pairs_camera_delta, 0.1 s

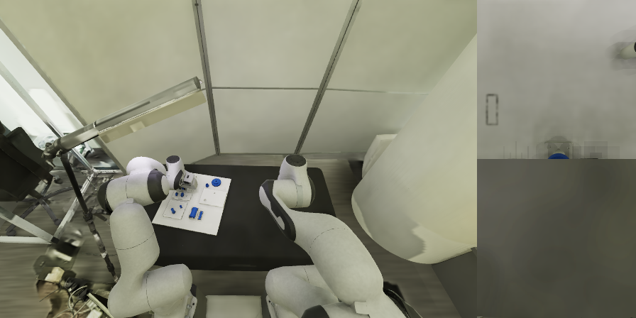R 198 186 910, 0 65 76, 100 -4 3, 78. L -353 184 1280, -3 65 76, 98 16 -10, 24. Camera 1116, 0 -66 -75

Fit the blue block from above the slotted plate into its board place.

R: grip=+1 | L: position x=+1 y=-4 z=+0 rotation rx=-0.4 ry=+1.8 rz=-1.0 grip=+1
